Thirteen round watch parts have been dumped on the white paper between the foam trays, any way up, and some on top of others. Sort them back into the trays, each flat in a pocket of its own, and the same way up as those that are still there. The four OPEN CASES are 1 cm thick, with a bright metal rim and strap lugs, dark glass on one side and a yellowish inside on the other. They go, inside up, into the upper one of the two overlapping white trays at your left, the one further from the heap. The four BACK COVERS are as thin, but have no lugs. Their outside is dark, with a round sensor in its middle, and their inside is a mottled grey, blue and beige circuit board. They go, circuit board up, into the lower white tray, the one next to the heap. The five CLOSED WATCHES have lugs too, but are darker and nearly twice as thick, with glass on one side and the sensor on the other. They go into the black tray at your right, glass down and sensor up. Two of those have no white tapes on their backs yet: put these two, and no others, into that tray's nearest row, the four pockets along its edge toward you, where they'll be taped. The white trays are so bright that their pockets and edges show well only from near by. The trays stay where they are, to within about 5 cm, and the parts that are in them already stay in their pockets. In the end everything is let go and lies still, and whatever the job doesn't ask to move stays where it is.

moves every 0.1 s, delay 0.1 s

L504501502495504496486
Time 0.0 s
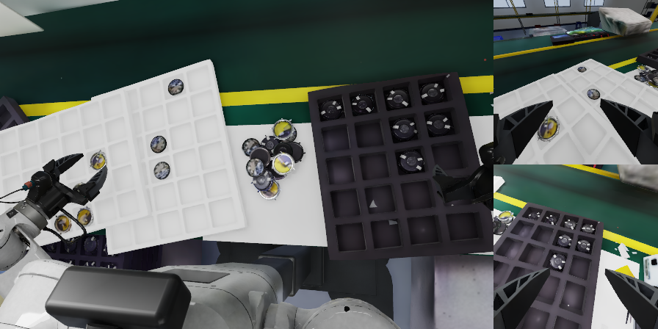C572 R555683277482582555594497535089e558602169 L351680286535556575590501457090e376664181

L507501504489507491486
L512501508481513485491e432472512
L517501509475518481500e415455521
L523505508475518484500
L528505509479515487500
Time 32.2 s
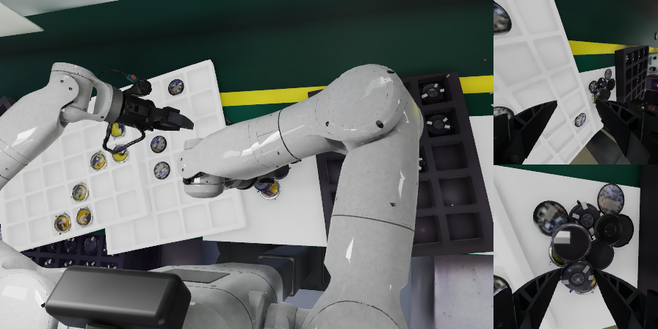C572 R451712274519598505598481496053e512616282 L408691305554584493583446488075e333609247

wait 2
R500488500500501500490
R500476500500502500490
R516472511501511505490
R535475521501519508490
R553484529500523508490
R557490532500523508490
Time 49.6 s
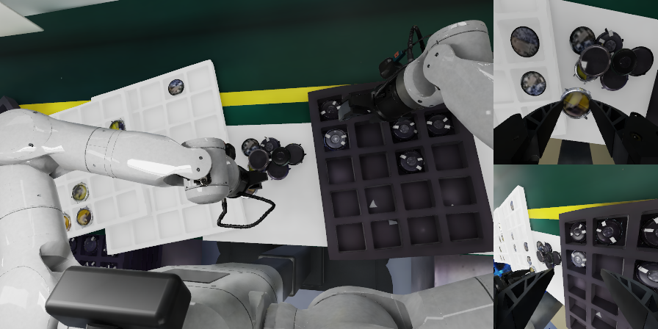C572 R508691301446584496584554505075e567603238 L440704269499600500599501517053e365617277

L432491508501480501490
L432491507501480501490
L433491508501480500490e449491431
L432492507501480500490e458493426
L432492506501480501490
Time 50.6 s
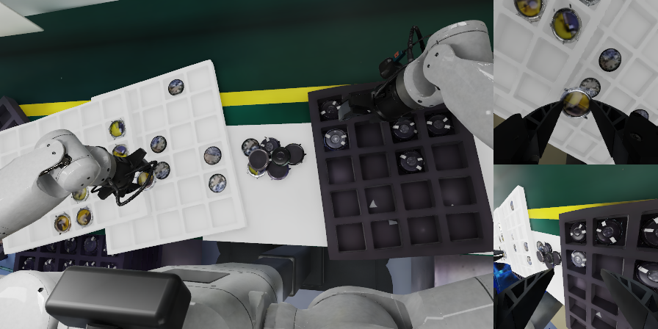C572 R508691301446584496584554505075e567603238 L374697275497600500567502574053e326606220

L450502506501485501490
L467502505501490500490
L478502503501494500490e501493494
L490500502e500494498
L495501498
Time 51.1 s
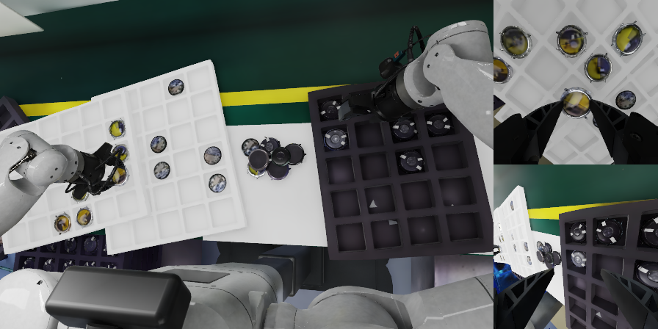C572 R508691301446584496584554505075e567603238 L356698278497600501552501585053e326604210

hold
hold
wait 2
L498505501
L497512501501499500490
L498516500
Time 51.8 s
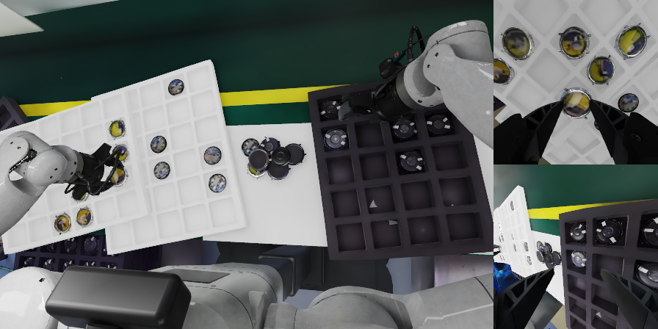C572 R508691301446584496584554505075e567603238 L355699278497600501552501586053e326604211

L499515499
L500513499
L500511499
L500507500
L500504500
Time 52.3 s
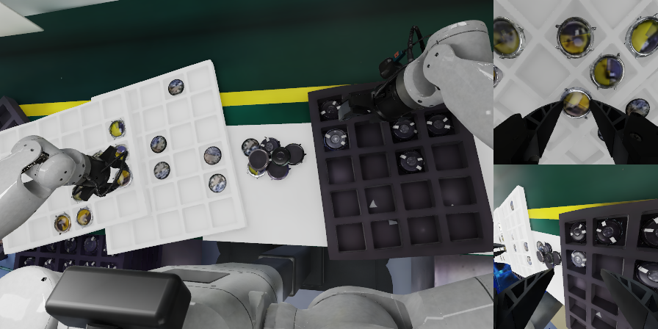C572 R508691301446584496584554505075e567603238 L354706277497600501551501586053e326604213

L500502500500500500514
L500502500500500500506
hold
hold
hold
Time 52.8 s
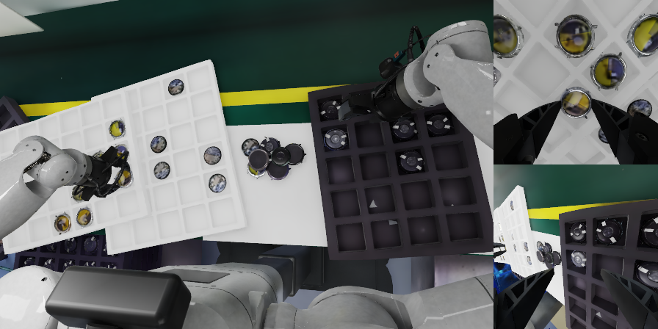C572 R508691301446584496584554505075e567603238 L354706277497600501551501586059e326604213

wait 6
L500487500500501500500
L500475500500503500500
L523473505501516500517
L544478508501528500517
L563489509500533499511
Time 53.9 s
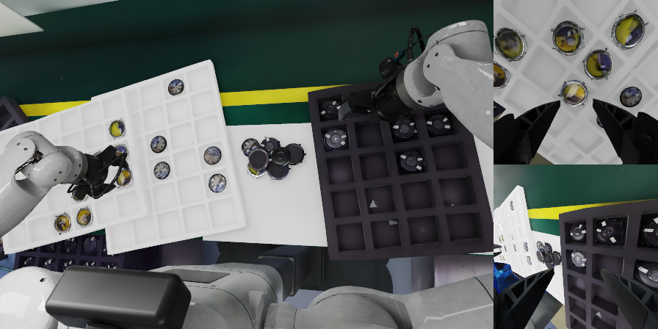C572 R508691301446584496584554505075e567603238 L360699277497600500563502577069e326605214

L569497510500532499500
L574500509499532499500
L573501508499532499500
L573501508500533499500
L573500508500533499500e531528564
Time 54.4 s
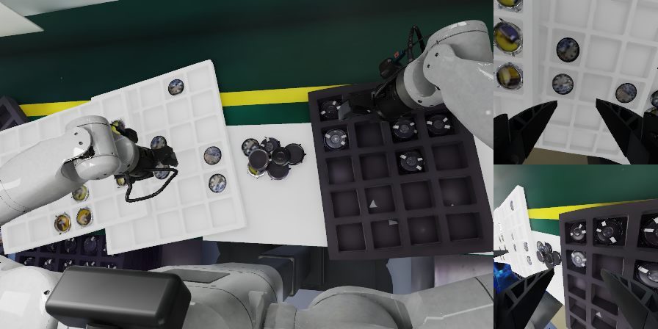C572 R508691301446584496584554505075e567603238 L393698281498600501595502532075e331611240

L572501508500533500500e539528563
L574503506499532499500
L573502506499532499500
L572501508499531499500
L562500507500527500500e556495543
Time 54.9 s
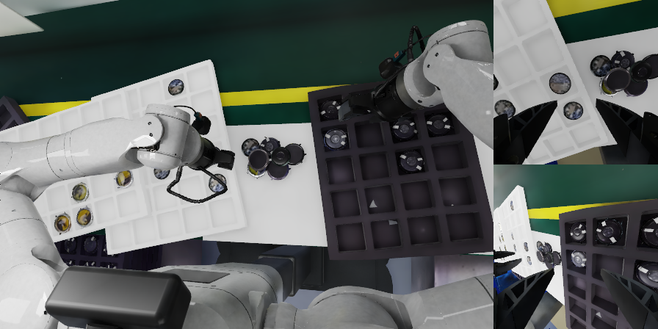C572 R508691301446584496584554505075e567603238 L429699284499600500597501476075e352621268

L553500506500523500500e551488534
L536498506501516500500
L523498505501510500500
L510500502500505500500e512489507
L504500501e505489504
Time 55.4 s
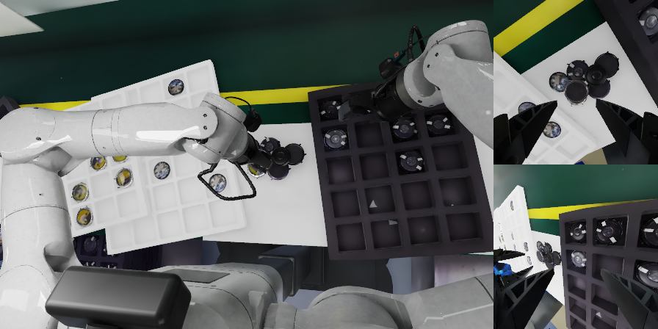C572 R508691301446584496584554505075e567603238 L449700286500600500585500448075e372619281

L499498503
L500498502
hold
hold
L498508501505500496488
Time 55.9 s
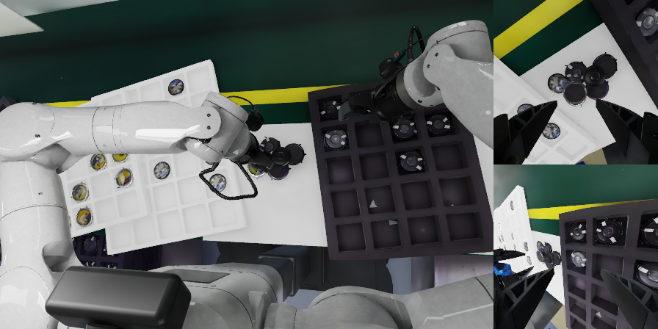C572 R508691301446584496584554505075e567603238 L450699286500600500585500447075e372617282

L497517501509500492488
L495523496505500494492
L497524496503500496500e491508494
L500520499e498504498
L499516498
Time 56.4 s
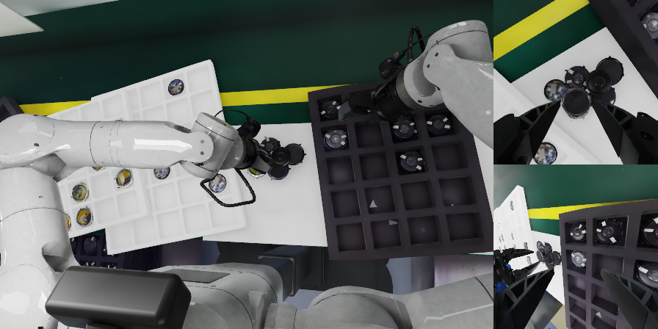C572 R508691301446584496584554505075e567603238 L449708288510599510585497447064e367621279

L500510500
L500507499
L501503500
hold
L500500499500500500472
